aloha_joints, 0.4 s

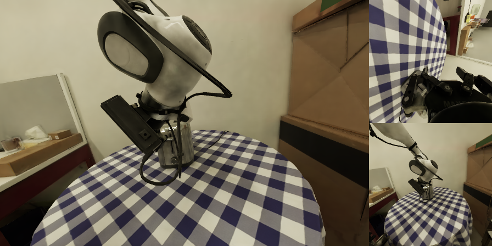R joints 1 37 -21 -118 77 117 -66, 566 -22 192, 23 73 -65, 7 65 76, 88. Camera 247 -313 336, 90 34 -27, 32 -94 -14
[0.015, 0.642, -0.362, -2.052, 1.352, 2.033, -1.150, 1.00]

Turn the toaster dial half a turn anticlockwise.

[0.010, 0.897, -0.473, -1.872, 1.630, 1.991, -1.517, 1.00]
